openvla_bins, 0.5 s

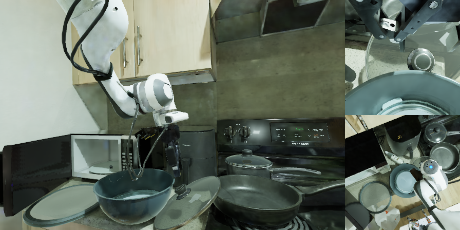R 22 198 587, 23 97 -5, -15 -1 -99, 66. Camera 359, -3 -100 2

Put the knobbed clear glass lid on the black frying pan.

130 146 127 128 130 129 193
